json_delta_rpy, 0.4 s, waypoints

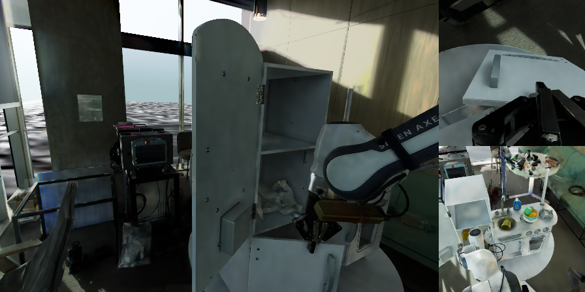R 390 45 353, 8 4 -100, 42 90 7, 0. Camera 60 506 743, 86 -45 -22, -46 -89 3

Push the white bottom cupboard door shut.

{"arm": {"position": {"x": 27.0, "y": -31.2, "z": -2.0}, "rotation": {"roll": -3.6, "pitch": -6.7, "yaw": 9.7}}}
